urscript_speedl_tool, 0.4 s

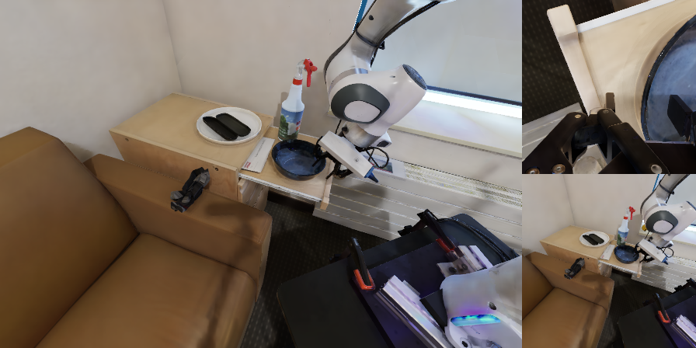R 229 463 491, -25 95 21, -73 -33 60, 55. Camera 488, 4 71 70, 100 -6 0

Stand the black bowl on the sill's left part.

speedl(in_tool([0.000, -0.001, 0.001, 0.00, 0.00, 0.00]), a=5)
rq_move(109)
